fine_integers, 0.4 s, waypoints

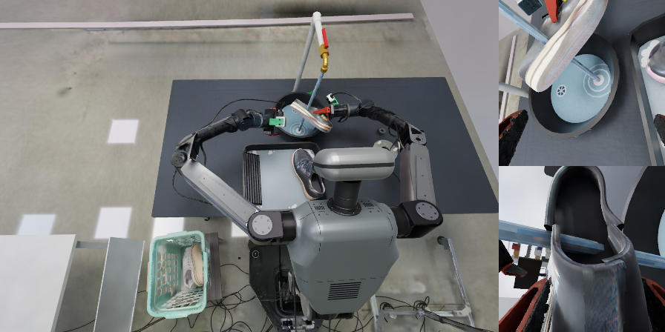R 563 -90 204, 8 96 -26, 30 -27 -92, 60. L 484 116 274, 29 -74 -61, -85 10 -52, 91. Camera -67 288 1166, 36 -2 -93, -6 -100 0
56297,-8984,20407,-18250,-2260,-2835,5991,48448,11625,27374,15273,-21605,12608,9088

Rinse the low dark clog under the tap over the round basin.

56188,-8802,20370,-17772,-1269,-2098,2077,48435,11608,27363,15271,-21607,12612,9140
